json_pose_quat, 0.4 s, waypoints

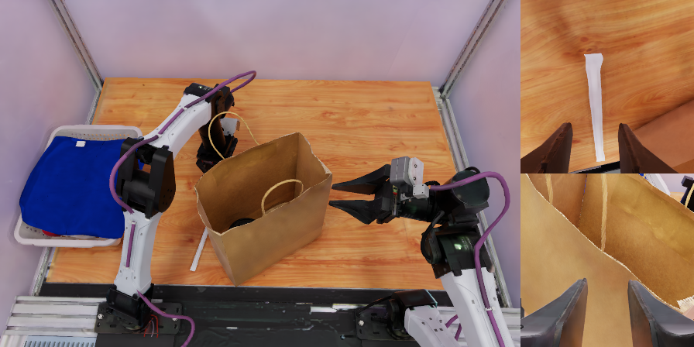R 164 -122 344, 18 98 4, 97 -18 17, 30. L 356 143 73, -13 -12 -99, -24 -96 14, 30. Camera -162 11 959, 51 2 -86, 2 -100 0
{"right": {"position": [0.164, -0.122, 0.344], "rotation": [0.413, -0.490, -0.490, -0.591], "gripper": 0.030}, "left": {"position": [0.356, 0.143, 0.073], "rotation": [0.065, 0.988, -0.127, -0.057], "gripper": 0.030}}

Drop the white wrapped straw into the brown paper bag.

{"right": {"position": [0.164, -0.122, 0.343], "gripper": 0.031}, "left": {"position": [0.333, 0.143, 0.023], "rotation": [0.066, 0.989, -0.119, -0.056]}}
